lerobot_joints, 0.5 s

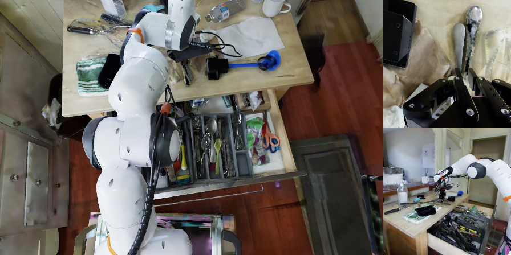R joints 9 38 -20 -81 13 115 -34, 708 -83 27, -3 0 -100, -34 94 1, 18. Camera 123 -124 933, 31 0 -95, 2 -100 0
{"j1.pos": 8.5, "j2.pos": 38.3, "j3.pos": -20.2, "j4.pos": -80.8, "j5.pos": 13.3, "j6.pos": 115.4, "j7.pos": -33.9, "grip.pos": 21}

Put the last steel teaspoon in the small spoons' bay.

{"j1.pos": 8.0, "j2.pos": 38.9, "j3.pos": -19.8, "j4.pos": -81.3, "j5.pos": 13.9, "j6.pos": 118.4, "j7.pos": -35.5, "grip.pos": 21}
